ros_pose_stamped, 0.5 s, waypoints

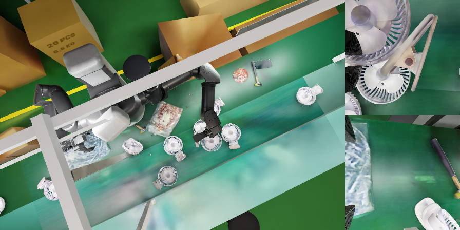R 55 -316 181, 0 35 -94, 100 0 0, 92. L 349 474 186, 3 4 -100, -100 -3 -3, 14. Camera 278 221 1441, -12 6 -99, 42 91 0
right_pose: {position: {x: 0.0553, y: -0.3161, z: 0.1810}, orientation: {x: -0.695, y: -0.697, z: -0.125, w: 0.124}}
right_gripper: {position: 0.0924}
left_pose: {position: {x: 0.3488, y: 0.4740, z: 0.1857}, orientation: {x: -0.717, y: 0.697, z: 0.001, w: 0.025}}
left_gripper: {position: 0.0137}

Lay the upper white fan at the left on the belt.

right_pose: {position: {x: 0.0550, y: -0.3160, z: 0.1809}, orientation: {x: -0.695, y: -0.697, z: -0.125, w: 0.124}}
left_pose: {position: {x: 0.4336, y: 0.4496, z: 0.0994}, orientation: {x: -0.714, y: 0.700, z: -0.001, w: 0.002}}
left_gripper: {position: 0.0000}
